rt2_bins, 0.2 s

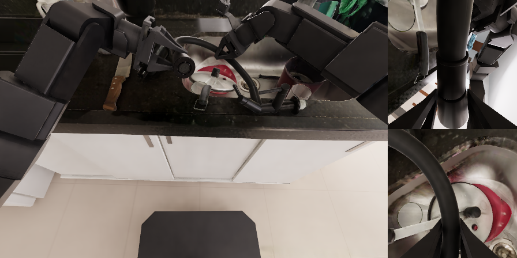R 699 -60 191, 23 59 -78, 84 -52 -14, 20. L 562 58 279, -12 -91 -40, 29 -41 86, 39. Base. Camera 218 27 546, 50 -1 -86, -1 -100 0

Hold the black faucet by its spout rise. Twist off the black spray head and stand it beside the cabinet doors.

0 127 127 127 128 128 128 255 126 127 128 102 121 134 255 128 128 128
